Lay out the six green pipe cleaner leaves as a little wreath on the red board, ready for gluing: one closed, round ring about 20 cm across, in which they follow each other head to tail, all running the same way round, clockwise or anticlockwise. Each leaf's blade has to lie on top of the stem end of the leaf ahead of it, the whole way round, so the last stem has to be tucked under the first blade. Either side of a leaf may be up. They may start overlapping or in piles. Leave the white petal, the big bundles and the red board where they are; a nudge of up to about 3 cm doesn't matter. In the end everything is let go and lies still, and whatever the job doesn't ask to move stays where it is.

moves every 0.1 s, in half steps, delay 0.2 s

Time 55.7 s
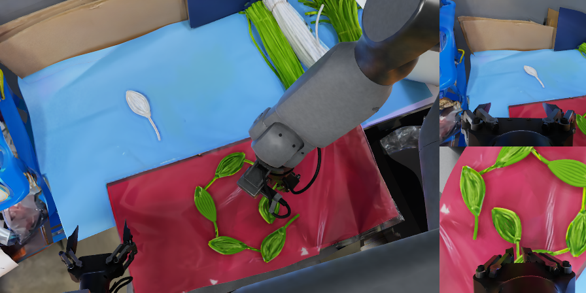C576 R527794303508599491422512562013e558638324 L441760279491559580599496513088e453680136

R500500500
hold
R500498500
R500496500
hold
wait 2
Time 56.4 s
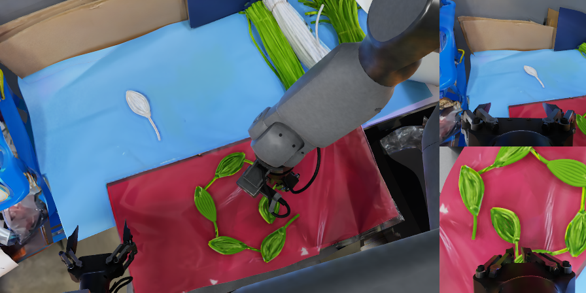C576 R527794303508599491422512562013e559639324 L441760279491559580599496513088e453680136

hold
R500500498500500500486
R500502498500500500486
R500502500500500500494
hold
R500494500494500501500
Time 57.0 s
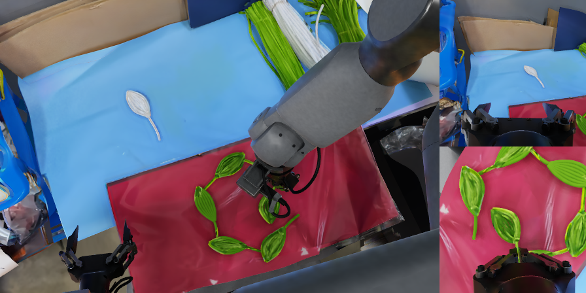C576 R527794303508599491422512562002e559638324 L441760279491559580599496513088e453680136

R500486498490500502500
R505486507493488503498
R508494503497474504498
R510496498497464504498e500494500
R511496494497458506498e502494500
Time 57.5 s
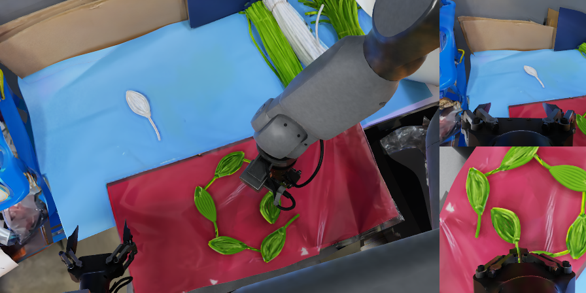C576 R527792303507599486416513553002e560636324 L441760279491559580599496513088e453680136

R513496494497456508498
R515496494497452506498
R514496498497454506498
R512496500497458506498e506494501
R512502502500474502498e520506499
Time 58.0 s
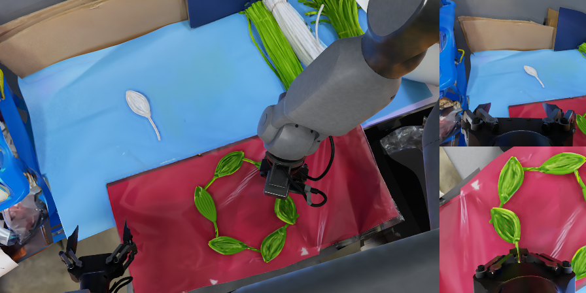C576 R530791301506599486401508514003e558634324 L441760279491559580599496513088e453680136

R505508497500490502498
R499508494
R500508500
R500506500
Re510506500
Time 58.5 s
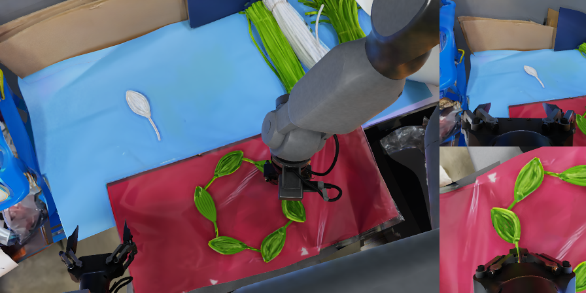C576 R531793301506599487400507502003e559634324 L441760279491559580599496513088e453680136

Re510504500
hold
hold
hold
R500498502500500500514
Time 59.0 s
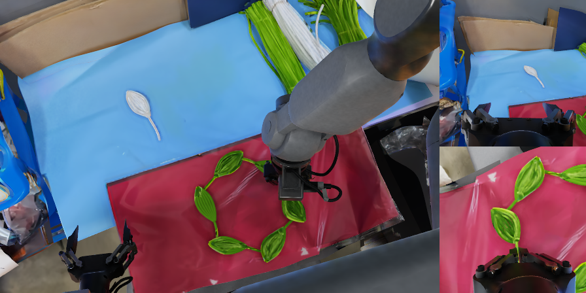C576 R531793301506599487400507502003e560635324 L441760279491559580599496513088e453680136

R500498502500500500511
R500484502500500500508
R500470502
R502450502502506500500e536462500
R506436501504512501500e549454496
R510434504508528501500
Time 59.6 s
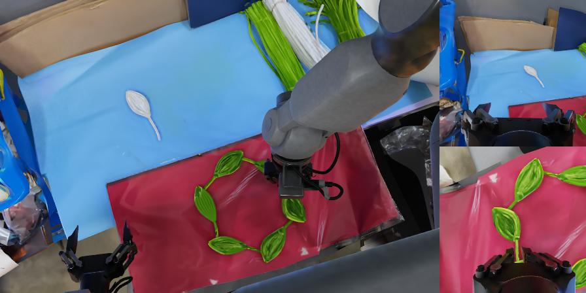C576 R532788302507599488400507504013e564630324 L441760279491559580599496513088e453680136

R514436504510540502500
R523446506510544502500
R527454510510542502500
R536464516510542504500
R545468521509544505500
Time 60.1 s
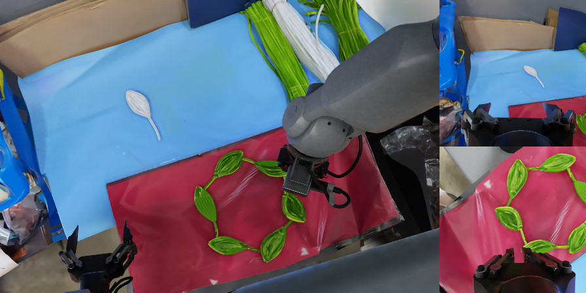C576 R538773305503600495407505537013e580621320 L441760279491559580599496513088e453680136

R559482523506532503500
R561492526504518501500
R538498518502508500500e542498480
R513500508e522504489
hold
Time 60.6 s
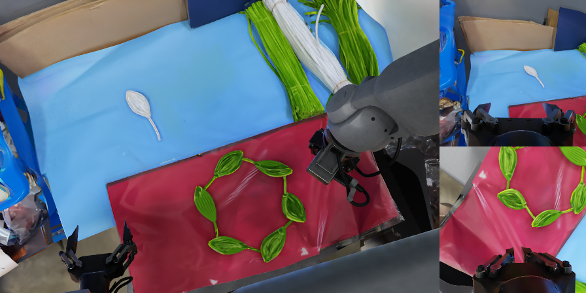C576 R550769311501600500419500558013e596617314 L441760279491559580599496513088e453680136

hold
hold
hold
hold
hold
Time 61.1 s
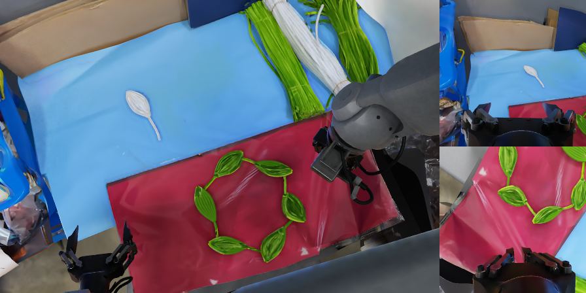C576 R550769311500600500419500558013e598618313 L441760279491559580599496513088e453680136

hold
hold
hold
hold
hold
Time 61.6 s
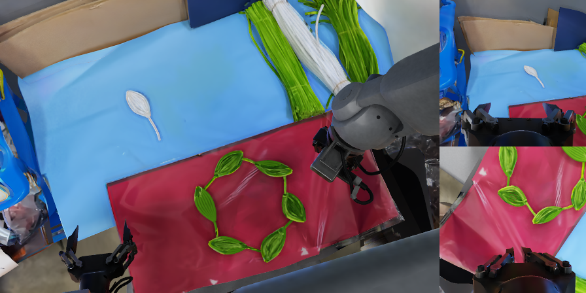C576 R550769311500600500419500558013e598618313 L441760279491559580599496513088e453680136

hold
hold
hold
hold
hold
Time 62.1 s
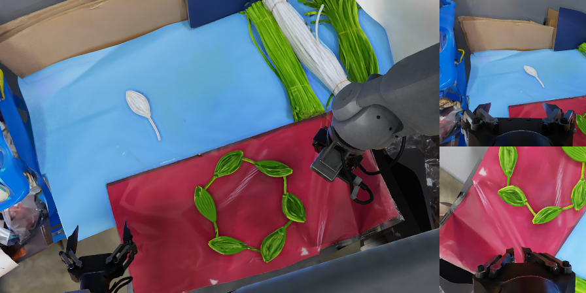C576 R550769311500600500419500558013e598618313 L441760279491559580599496513088e453680136

done
